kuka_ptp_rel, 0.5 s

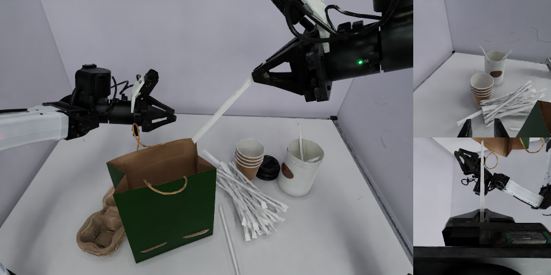R joints 55 90 132 -68 -8 -7, 200 -67 498, 38 81 -45, -92 40 -5, 5. L joints -22 95 70 7 52 15, 375 102 289, 23 -95 -21, -97 -24 0, 22. Camera -149 14 676, 75 -1 -66, 2 -100 3

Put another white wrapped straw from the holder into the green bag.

R: PTP_REL {A1 5.13, A2 2.42, A3 1.33, A4 0.95, A5 4.98, A6 5.04}
R: GRIP(2.9)
L: GRIP(22.4)
